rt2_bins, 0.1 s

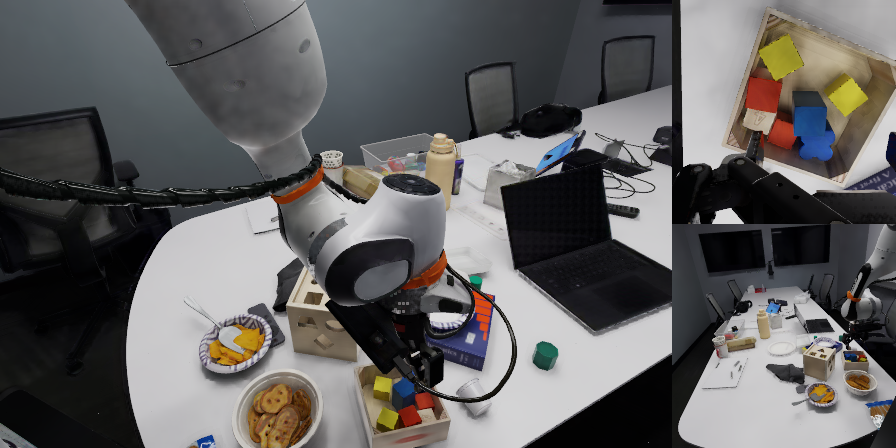R 405 -313 114, -1 0 -100, 57 82 -1, 87. Camera 26 -395 644, 76 37 -53, 41 -91 -5

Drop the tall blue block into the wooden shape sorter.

0 128 128 128 128 128 128 0
